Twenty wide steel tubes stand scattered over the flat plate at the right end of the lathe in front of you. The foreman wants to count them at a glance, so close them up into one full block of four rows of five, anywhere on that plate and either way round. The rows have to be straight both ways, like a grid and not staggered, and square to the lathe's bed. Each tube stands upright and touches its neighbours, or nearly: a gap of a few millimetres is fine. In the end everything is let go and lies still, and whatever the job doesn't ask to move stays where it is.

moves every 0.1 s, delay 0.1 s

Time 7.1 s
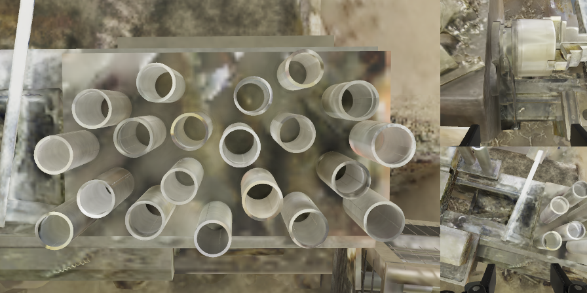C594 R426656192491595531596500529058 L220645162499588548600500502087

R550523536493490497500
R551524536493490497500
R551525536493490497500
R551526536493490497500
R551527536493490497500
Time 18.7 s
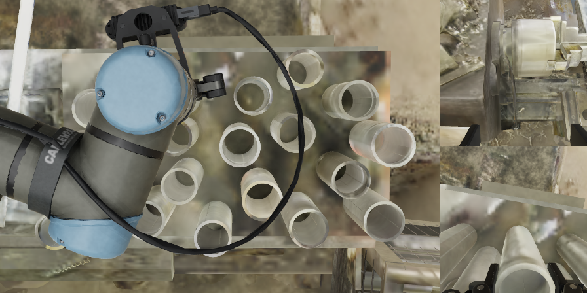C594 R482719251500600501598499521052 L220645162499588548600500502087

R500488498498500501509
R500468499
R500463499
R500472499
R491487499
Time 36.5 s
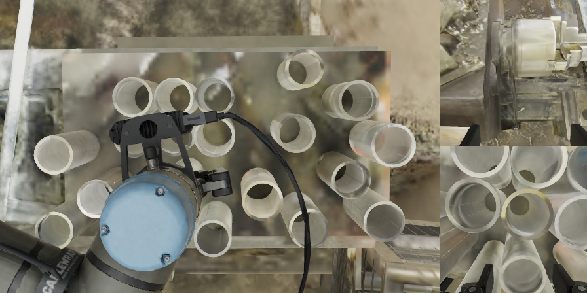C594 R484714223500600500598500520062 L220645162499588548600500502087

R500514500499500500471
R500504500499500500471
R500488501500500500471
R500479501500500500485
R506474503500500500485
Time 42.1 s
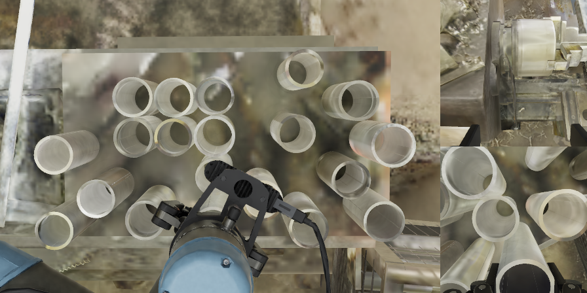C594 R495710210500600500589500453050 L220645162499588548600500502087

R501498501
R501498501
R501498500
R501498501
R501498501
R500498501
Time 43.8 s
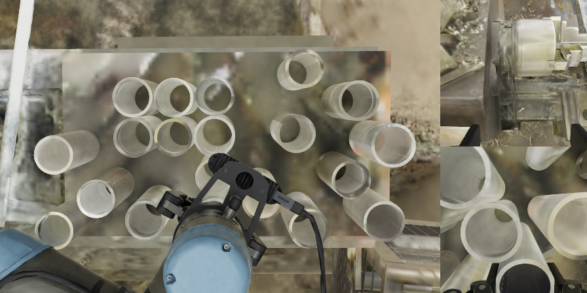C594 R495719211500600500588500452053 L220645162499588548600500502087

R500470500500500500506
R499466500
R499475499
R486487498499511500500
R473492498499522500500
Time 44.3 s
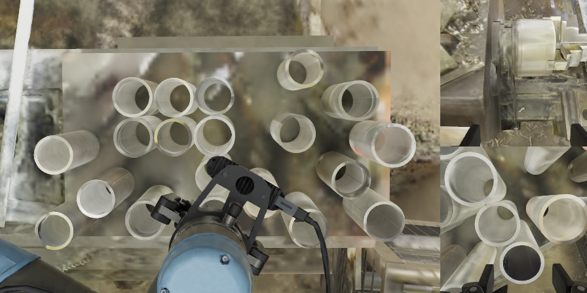C594 R495708211500600500587500451061 L220645162499588548600500502087

R452500498499540500500
R441504497500550500500
R448507497500544500500
R464507498500530500500
R484505499500513500500
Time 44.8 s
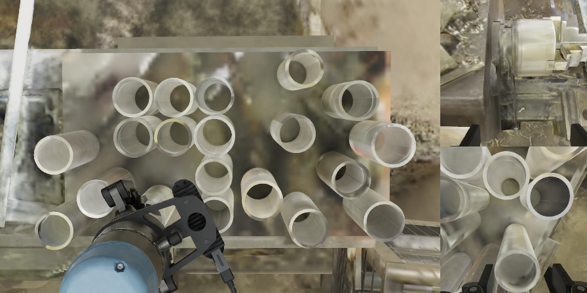C594 R476708210500600500547500412061 L220645162499588548600500502087

R493503499500505500500
hold
hold
hold
hold
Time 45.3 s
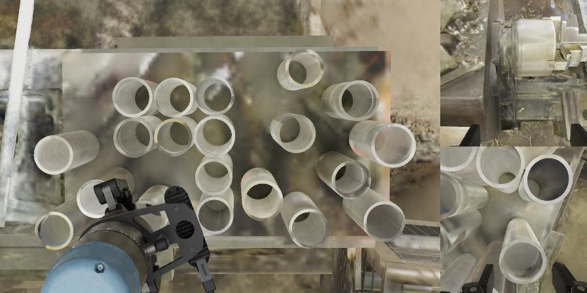C594 R472709209500600500537500407061 L220645162499588548600500502087

R500512499
R500523499
R500529500
R500527500
R500514500500500500476
R499504499499500500476
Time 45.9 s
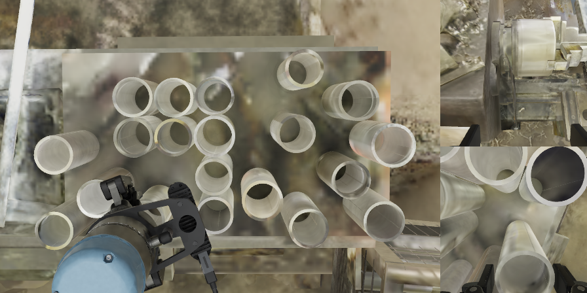C594 R472718209500600500537500407061 L220645162499588548600500502087

R500487500499500500476
R500477500500500500485
R505473508501493500485
R510477515501486500485
R519486527500475500490
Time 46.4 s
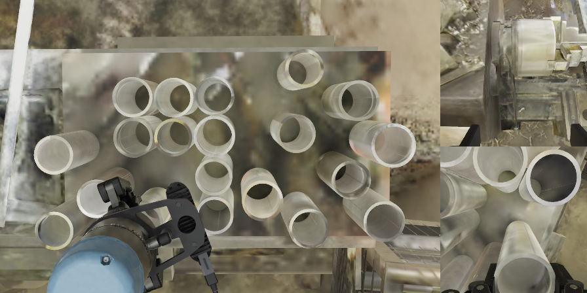C594 R473712210500600500541500409053 L220645162499588548600500502087

R524496533500469500490
R521500529500473500490
R515501519500481500490
R506500508500492500490
R503500503500497500490
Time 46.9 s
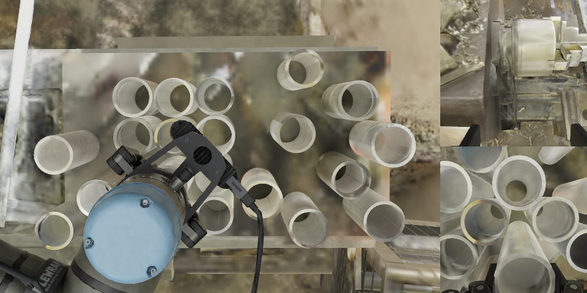C594 R480709222500600500571500429053 L220645162499588548600500502087

hold
hold
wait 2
R501513501
R502526502
R502528502
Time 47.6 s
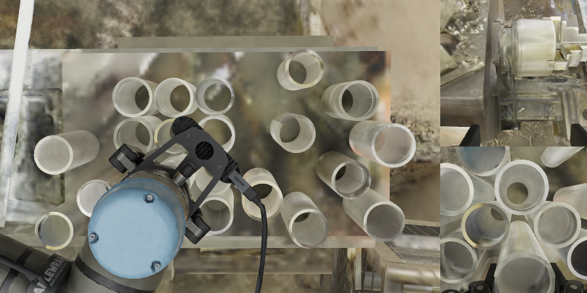C594 R481712222500600500572500431053 L220645162499588548600500502087

R501519501
R500510500
R500508500
R500504500500500500514
R500502500500500500508
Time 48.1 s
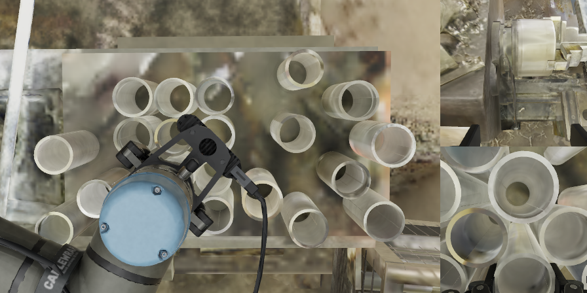C594 R481718223500600500572500431053 L220645162499588548600500502087

R500484500500500500508
R500466500
R492467498
R483483495
R464495490
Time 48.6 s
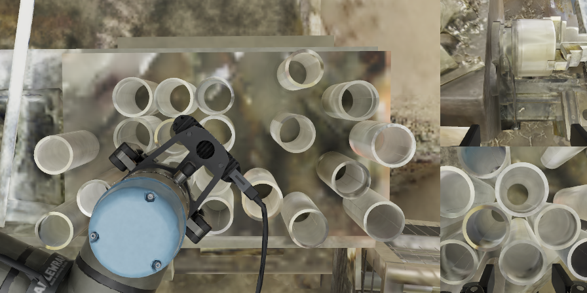C594 R480710222500600500572500431060 L220645162499588548600500502087

R451494488
R447497487
R453501488
R467504491
R477503494
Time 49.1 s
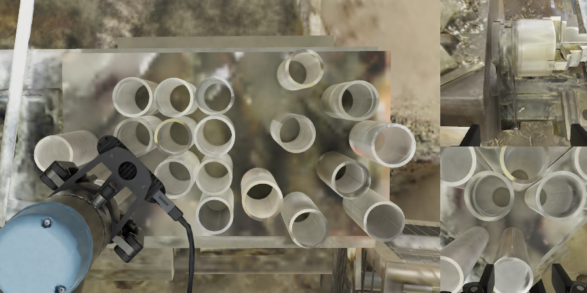C594 R460709217500600500572500431060 L220645162499588548600500502087

R490502498
R495501499
hold
hold
R499511500
R499522500
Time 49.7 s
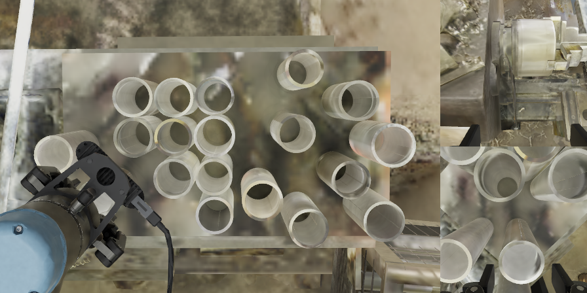C594 R456709216500600500572500431060 L220645162499588548600500502087

R499529500
R499528500
R499515500499500500475
R499503500499500500475
R500487499499499500475
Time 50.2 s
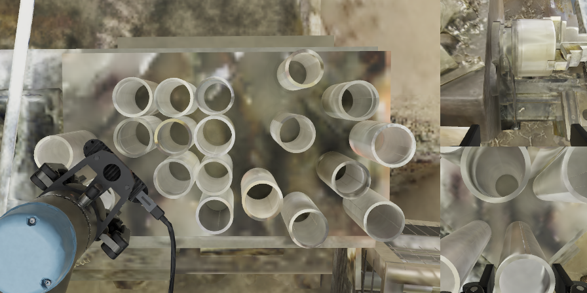C594 R456718216500600500572500431055 L220645162499588548600500502087

R500478500500499500486
R509474497500499500486
R517477494501499500486
R536487486500497500490
R549494481501495500490
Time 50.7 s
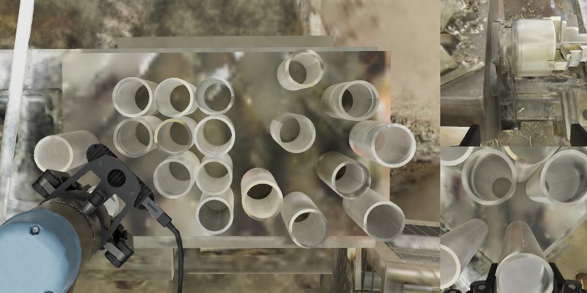C594 R458711214500600499573500432050 L220645162499588548600500502087

R553499481500495500490
R546501484500495500490
R532500495500497500490
R523501500500498500490
R510500504
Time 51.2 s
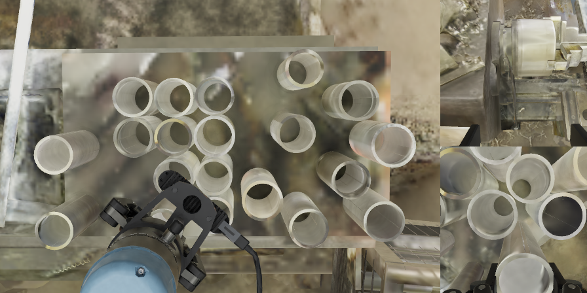C594 R480709208500600500578500437050 L220645162499588548600500502087

R504500501
hold
hold
R500513501
R501526502
R501528502
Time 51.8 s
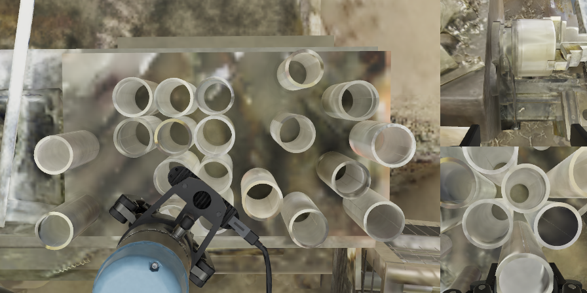C594 R482712209500600500578500437050 L220645162499588548600500502087

R501519502
R500510501
R500508500
R500504500500499500514
R500502500500499500510
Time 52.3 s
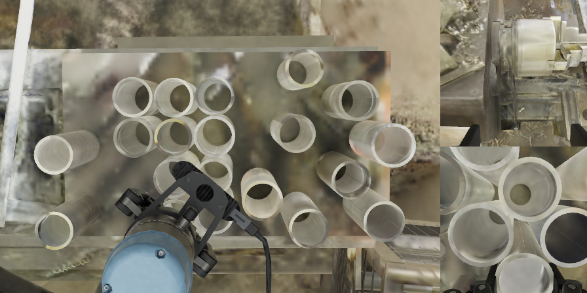C594 R482718209500600500578500437050 L220645162499588548600500502087

R500484499499500500510
R500467499
R491468504
R481483509
R461493520
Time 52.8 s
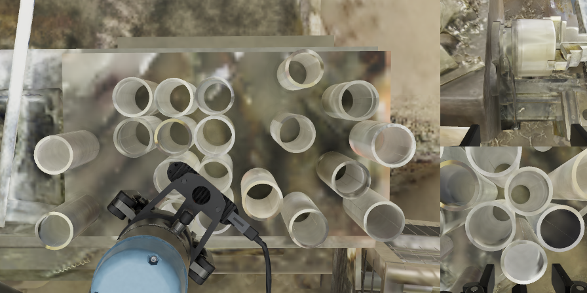C594 R480709210500600500578500438060 L220645162499588548600500502087

R447492527
R438495533
R438499532
R443504529
R448505527
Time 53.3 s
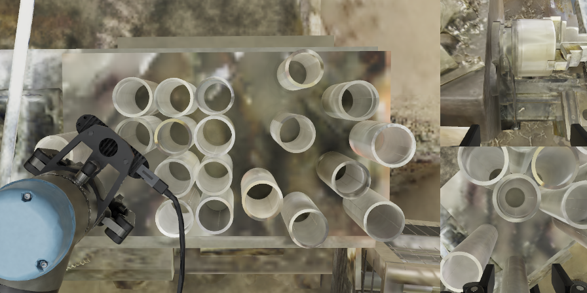C594 R456707223500600499578500438060 L220645162499588548600500502087

R464505519
R475505513
R489504505
R495503502
R500502500
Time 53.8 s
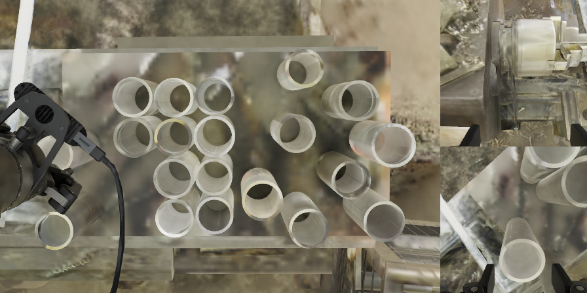C594 R442709230500600500578500438060 L220645162499588548600500502087

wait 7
R500511500
R500522500
R500528500
R500525500
R500513500501500500476
